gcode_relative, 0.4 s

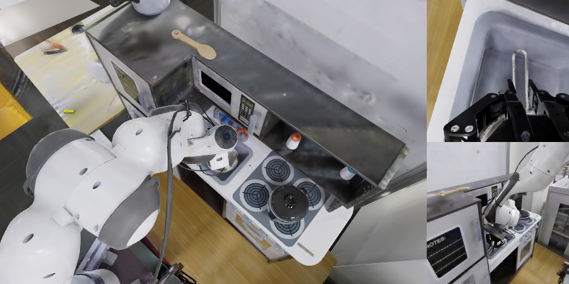R 595 97 -26, 11 40 -91, 96 21 20, 23. Camera 272 -244 952, 34 29 -89, 65 -76 0

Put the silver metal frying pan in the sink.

G91 G1 X-0.4 Y-0.2 Z-0.1 A0.0 B0.0 C0.0 S0.1
